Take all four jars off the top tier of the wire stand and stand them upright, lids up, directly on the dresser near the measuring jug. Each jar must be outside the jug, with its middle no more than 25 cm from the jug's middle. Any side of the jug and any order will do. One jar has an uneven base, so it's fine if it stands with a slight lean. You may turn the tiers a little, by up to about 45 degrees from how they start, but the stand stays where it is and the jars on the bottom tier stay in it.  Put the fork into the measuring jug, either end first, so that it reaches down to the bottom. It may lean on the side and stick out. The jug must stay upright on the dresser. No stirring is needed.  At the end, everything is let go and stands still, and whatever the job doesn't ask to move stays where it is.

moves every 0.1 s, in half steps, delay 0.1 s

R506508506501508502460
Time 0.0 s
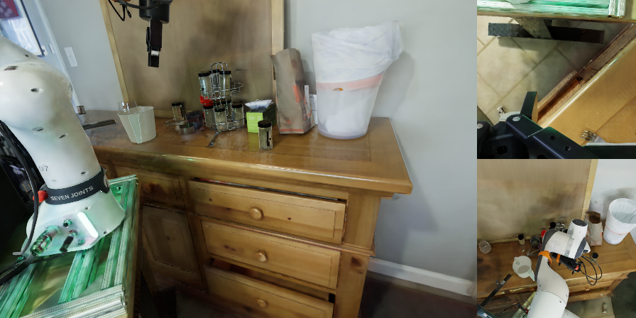C526 R441515423477596487460503592087e366442356

R512516511501518502460
R522528520505538504461
R530538529506554506470
R532544532508568509479
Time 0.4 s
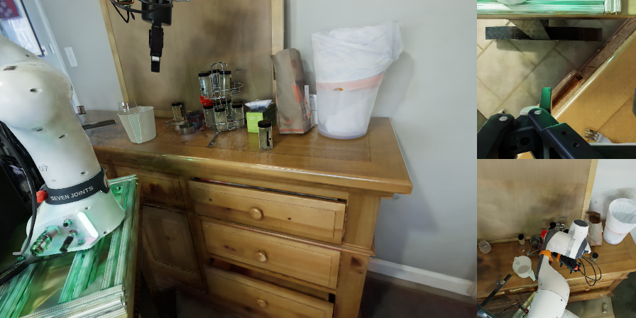C526 R443517424475596491471502596057e367441358

R535544533508574509488
R532542532508578509500
R531538530508580509500
R528536530508580509500
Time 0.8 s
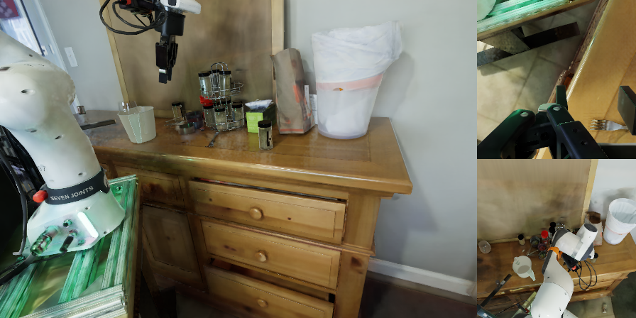C526 R447524429469595504506497600044e369440362

R527534528508580509500
R526532526508582509500
R525532525507582507500
R525532525507582507500
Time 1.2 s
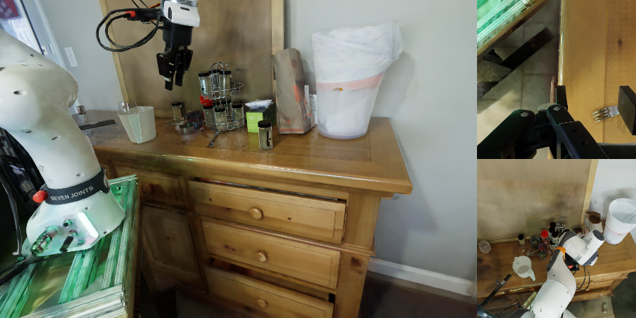C526 R451529433469593521544495590044e369439364

R524532523507582507500
R523532521506582506500
R524530520506582506500
R523532518506582506500
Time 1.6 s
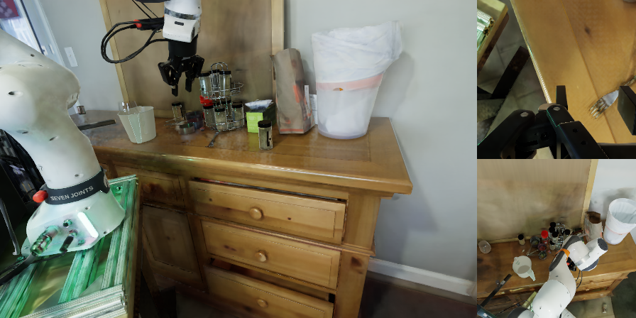C526 R456535437477590537578495563044e366440366

R525532517506582506500
R528534518504582507500
R531536519504582507500
R532538520504578507500
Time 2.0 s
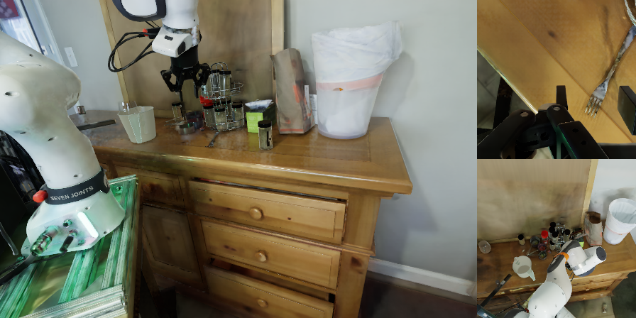C526 R459539441487588545594497533044e364442368

R533540519506574506500
R528534515503560505500
R526530512503548505500
R519518507502532503500
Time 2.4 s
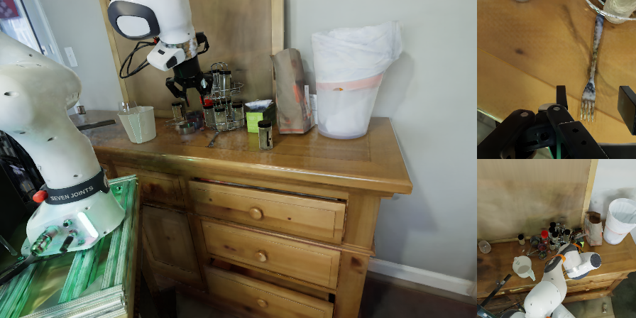C526 R463545444499587549600499503044e362442369

R515510505501520502500e497502518
R511504503501514502500e496502517
R508500502501510502500
R508498502500508500500
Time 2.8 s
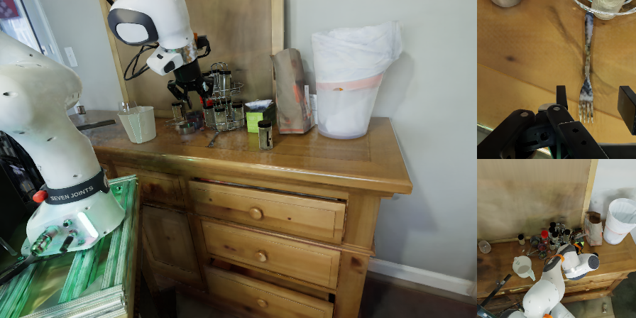C526 R464546444502587550600500497044e362442371

R507498500500508500500
R506498501
R504498502
R503496501
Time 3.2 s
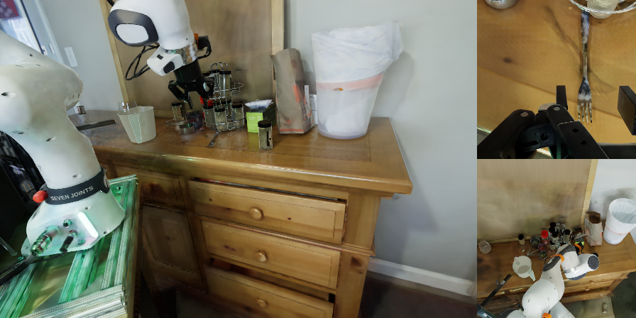C526 R464547444503587550600500494044e362443372

R501496502
R501496502
hold
hold
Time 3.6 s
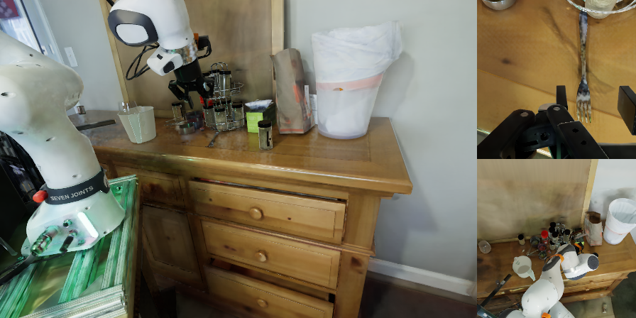C526 R465546444503587550600500494044e361443372

hold
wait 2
R500518500
R502536499
R505574497
